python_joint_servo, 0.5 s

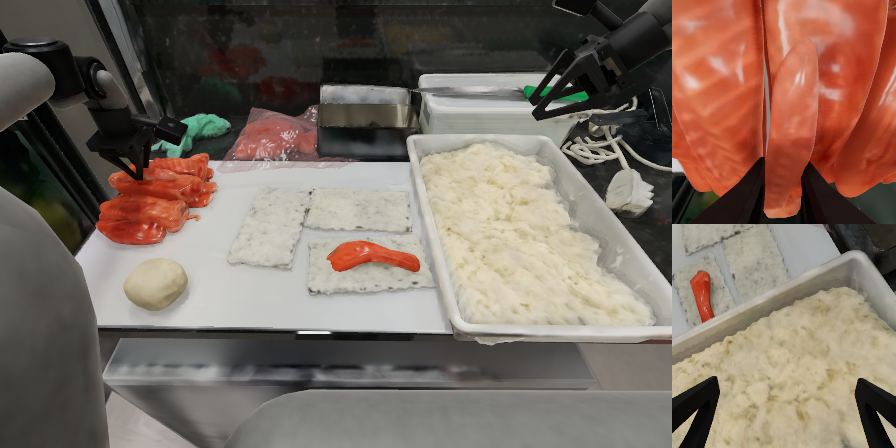R joints -72 66 -51 -90 45 36 -74, 528 -234 215, 10 64 -76, 90 -39 -21, 87. L joints -61 50 -46 -56 -17 -6 -81, 572 436 61, 1 5 -100, -100 -1 -1, 22. Torso joints 709. Base. Camera 66 60 444, 69 1 -72, 0 -100 0
right.servo_j([-1.259, 1.155, -0.898, -1.572, 0.792, 0.636, -1.296])
right.gripper.move(0.087)
left.servo_j([-1.065, 0.869, -0.810, -0.984, -0.298, -0.107, -1.416])
left.gripper.move(0.022)
torso.move(0.709)
base.move(0.000, 0.000, 0.000)

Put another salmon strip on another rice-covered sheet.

right.gripper.move(0.088)
left.servo_j([-1.134, 0.930, -0.854, -1.068, -0.237, -0.084, -1.470])
left.gripper.move(0.020)
